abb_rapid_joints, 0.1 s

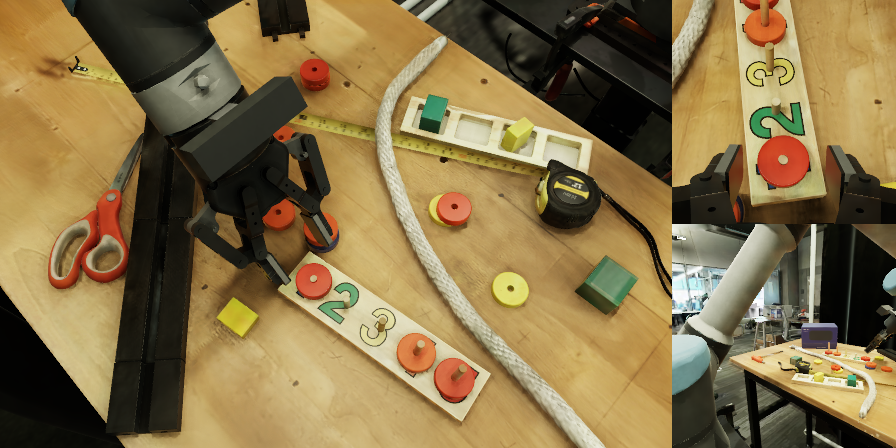R joints -207 -54 81 -96 -58 -127, 668 -40 68, -4 61 -79, 100 7 0, 46. Camera 780 149 538, -30 -35 -89, -75 67 -1
MoveAbsJ [-206.7,-54.0,81.4,-95.9,-58.1,-126.7], vmax, fine, tool0;
g_MoveTo 46.0;

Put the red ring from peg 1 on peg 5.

MoveAbsJ [-206.5,-53.5,82.1,-97.1,-58.0,-126.5], vmax, fine, tool0;
